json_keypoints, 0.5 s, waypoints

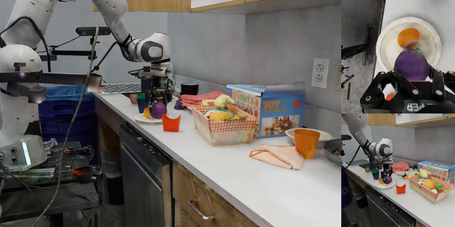R 555 219 51, -6 1 -100, 95 29 -6, 69. Camera 90 -1118 372, 36 91 -23, 93 -37 0
{"arm": {"points": [562.0, 217.8, 170.6, 511.9, 205.4, 53.4, 597.2, 231.8, 48.3]}}

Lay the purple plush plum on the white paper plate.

{"arm": {"points": [554.6, 216.1, 169.9, 524.9, 207.6, 51.4, 572.1, 221.2, 48.7]}}
